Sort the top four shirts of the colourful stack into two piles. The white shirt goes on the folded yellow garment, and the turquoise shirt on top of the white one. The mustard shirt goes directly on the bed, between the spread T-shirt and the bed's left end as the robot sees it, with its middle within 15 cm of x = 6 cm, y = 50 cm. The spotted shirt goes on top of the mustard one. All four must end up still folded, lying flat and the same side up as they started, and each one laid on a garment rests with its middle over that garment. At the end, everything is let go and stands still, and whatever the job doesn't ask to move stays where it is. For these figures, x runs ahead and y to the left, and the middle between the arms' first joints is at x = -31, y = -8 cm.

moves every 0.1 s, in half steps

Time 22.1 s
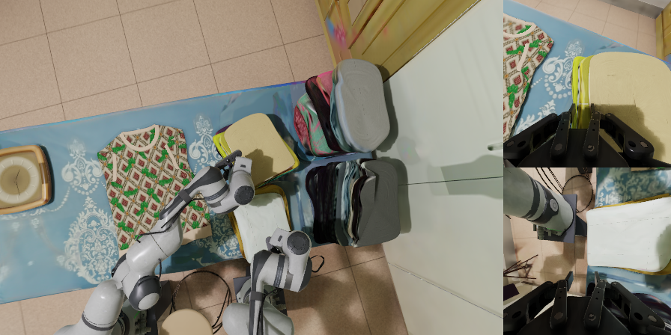C584 R541805197507597477474524594050e502692107 L481828290486590542584489552032e403757180

L500502500500500500463
L500498502500500500473
L500498500500500500483
L500498500500500500491
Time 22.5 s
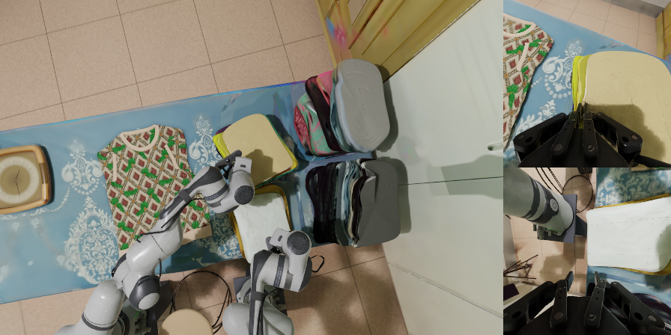C584 R541805197507597477474524594050e502692107 L481828290486590542584489552009e403757180

L500498500500500500491
L502460502500500500491
L504422503
L504390501
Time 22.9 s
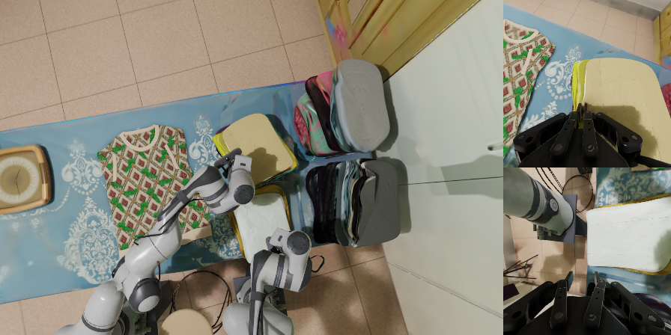C584 R541805197507597477474524594050e502692107 L481817291486589543584488552009e405756179

L504392499
L504444501
L502488500
L502514502
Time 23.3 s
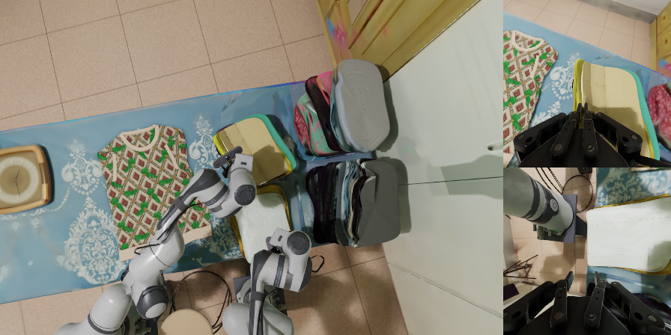C584 R541805197507597477474524594050e502692107 L482807290486590542584489552009e411758174

L499504504
L500494502
hold
hold
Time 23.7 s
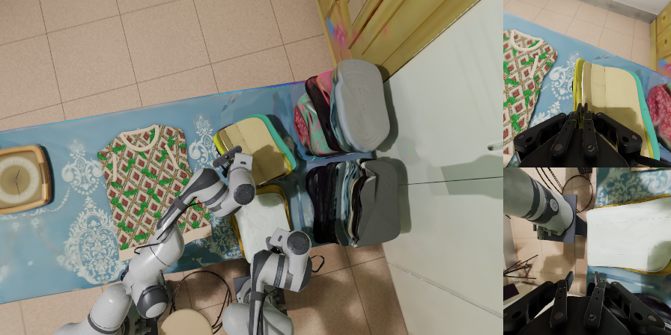C584 R541805197507597477474524594050e502692107 L482806291486590542584488552009e411758175

hold
hold
L485476492
L481462493498502502491
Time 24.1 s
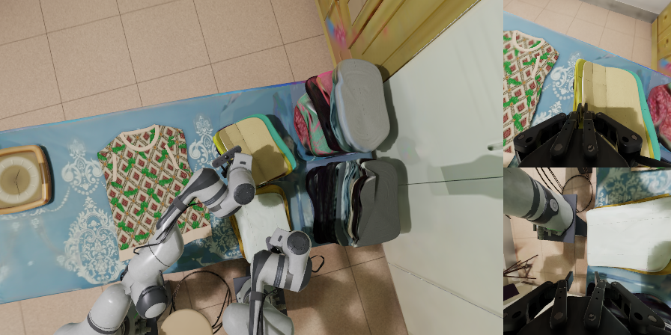C584 R541805197507597477474524594050e502692107 L481804290486590541585489552009e408754175

L476458487
L455448476500506500491
L442430466500508500491
L429412456500508500491
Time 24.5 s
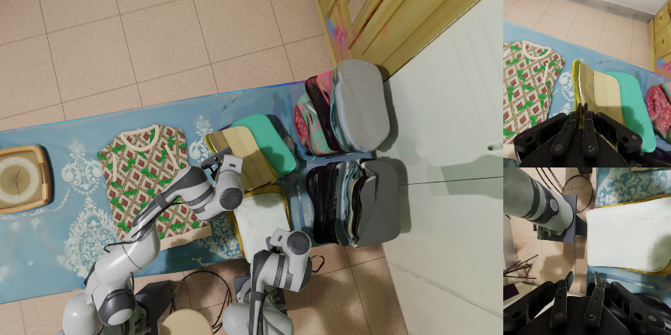C584 R541805197507597477474524594050e502692107 L471790285487590542587490549009e390730178

L423418454500508502491
L420442449498508502491
L416446450498508502491
L423458454498508500491
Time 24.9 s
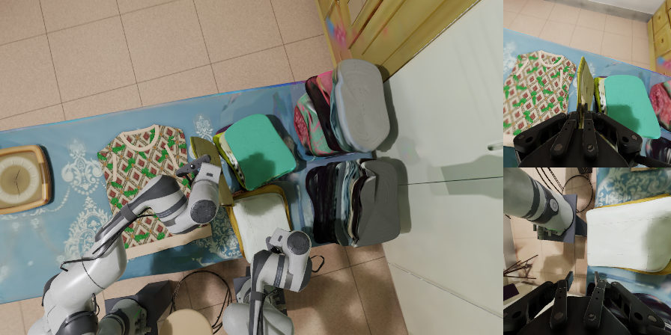C584 R541805197507597477474524594050e502692107 L456778277487590541589492545009e373712172

L439472460500508500491
L446484465500506500491
L463486475
L459486474500504500491
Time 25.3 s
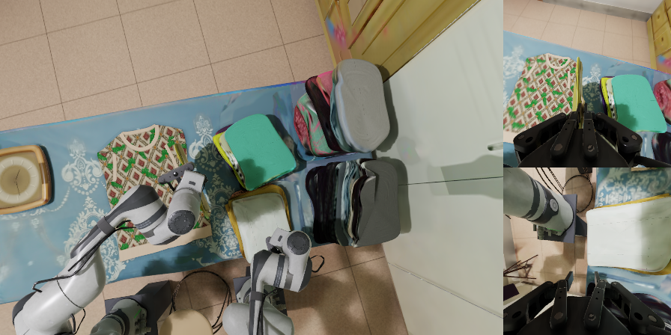C584 R541805197507597477474524594050e502692107 L443773270488590541590493542009e364701162

L452492467500506502491
L437490461500506502491
L457488472
L461496473500504500491
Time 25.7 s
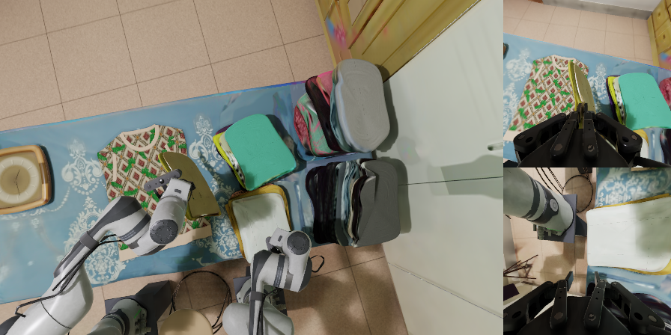C584 R541805197507597477474524594050e502692107 L433770264488591541592494539009e360694150

L452502469
L432500465500504500491
L457496472
L466500469500504502491
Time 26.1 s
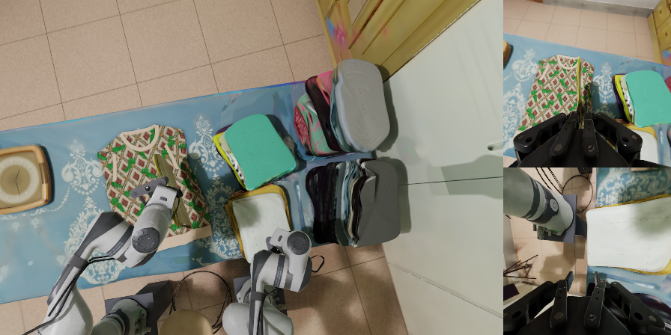C584 R541805197507597477474524594050e502692107 L422771258489591540593495537009e368688131

L454504468500506500491
L432504467500506500491
L459502474
L463506475498504500491
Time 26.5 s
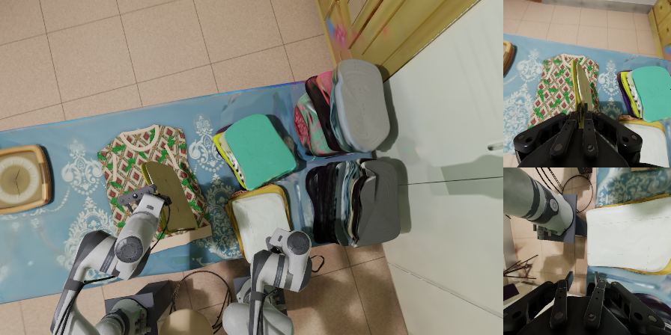C584 R541805197507597477474524594050e502692107 L412771251490591540594495534009e377688115

L445504475500504502491
L432502463502504502491
L462500471
L463504473500504500491
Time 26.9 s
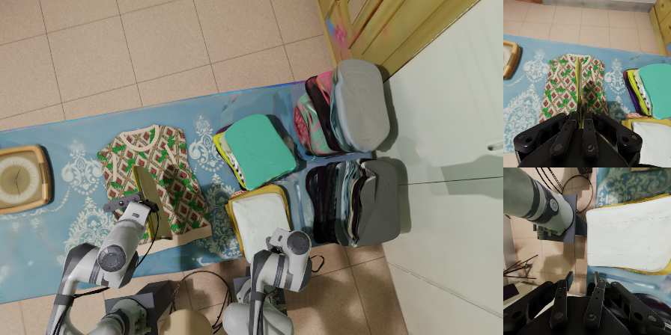C584 R541805197507597477474524594050e502692107 L402772246490591540595496532009e379689106

L449504471498506500491
L432502465500506500491
L457502472
L461504473500504502491
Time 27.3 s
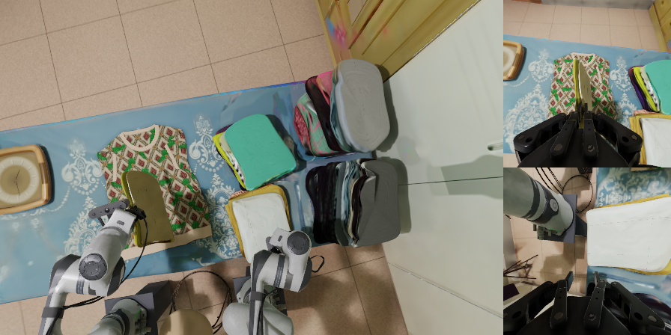C584 R541805197507597477474524594050e502692107 L390772240491591540596497528009e377690098

L449504471
L432502465500504502491
L457502472
L463504473500504500491
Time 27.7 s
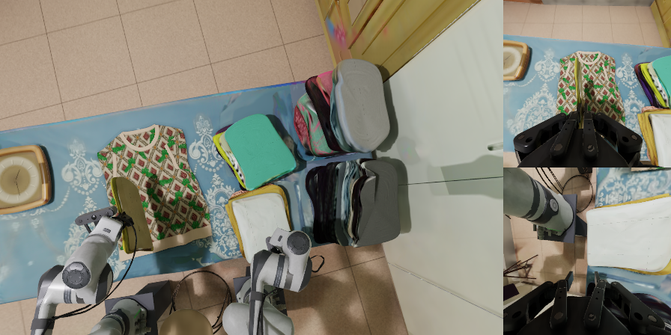C584 R541805197507597477474524594050e502692107 L380773234491592539596498527009e376691092

L451504471500506500491
L432504463
L457502472500504502491
L461504477
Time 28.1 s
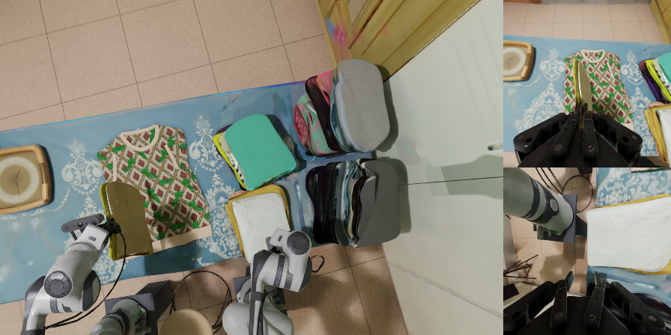C584 R541805197507597477474524594050e502692107 L369774228492592539597498524009e374693085

L449508473500504502491
L430510464500506502491
L457508474
L460510479500504502491
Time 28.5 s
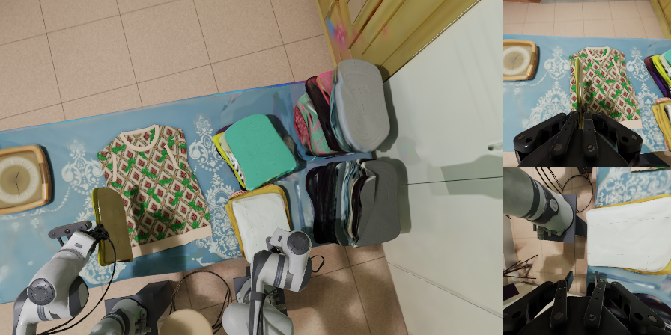C584 R541805197507597477474524594050e502692107 L358775222493592539598498521009e372695080

L449512477
L430514468500504502491
L453510478
L456512482
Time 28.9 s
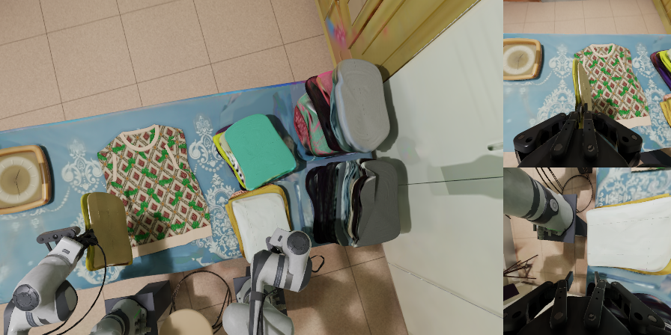C584 R541805197507597477474524594050e502692107 L347778217494592538598499519009e371696077

L448516479499502504491
L431522471
L454514480
L458516484
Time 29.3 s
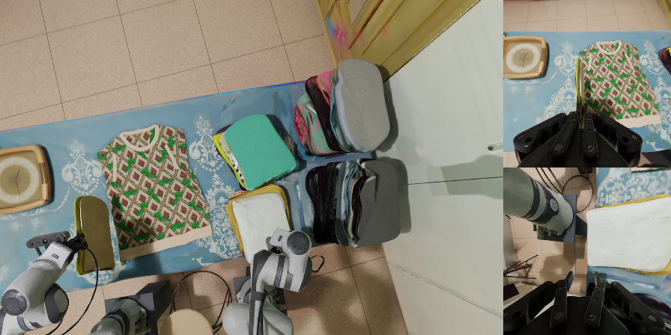C584 R541805197507597477474524594050e502692107 L337781213493592538598499518009e370697075

L448520481
L431528475
L454518484
L457518488
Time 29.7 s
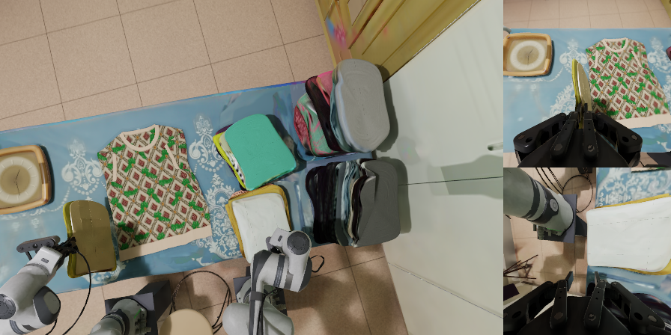C584 R541805197507597477474524594050e502692107 L326786209493592538598500518009e369696076

L448526485
L432536479
L455524488
L459520491
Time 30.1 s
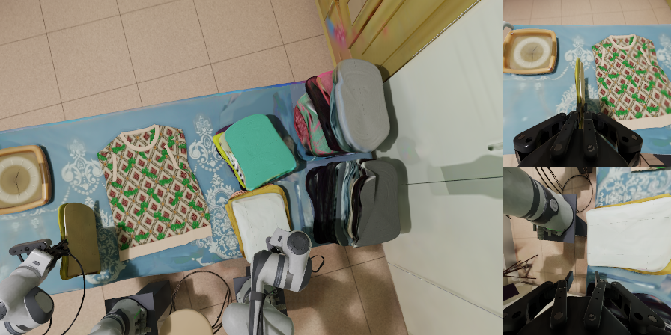C584 R541805197507597477474524594050e502692107 L316791205493592538598500518009e367694079

L449526487
L434538481
L457526490
L459524491
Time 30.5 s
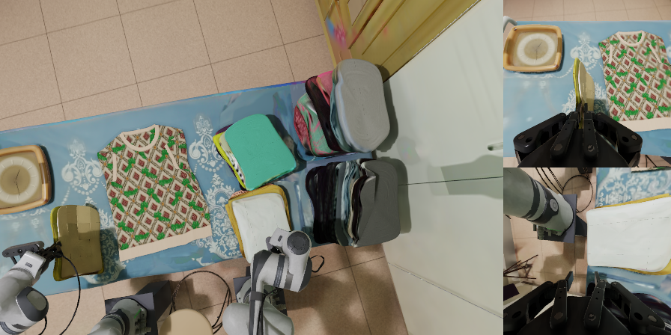C584 R541805197507597477474524594050e502692107 L306797203493592538598500518009e364692083

L451528487
L436540481
L457528490
L461524493
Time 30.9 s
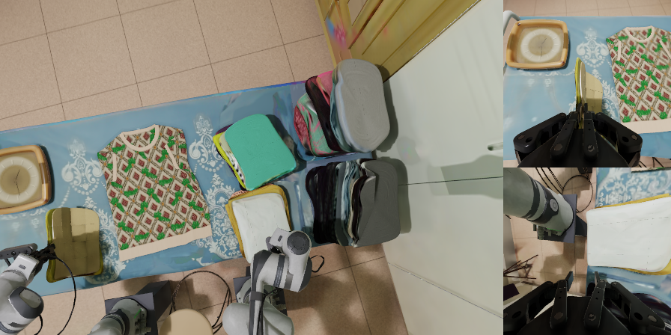C584 R541805197507597477474524594050e502692107 L295804199493592538598500518009e358689090

L453530490
L440544484
L460530495
L464526497
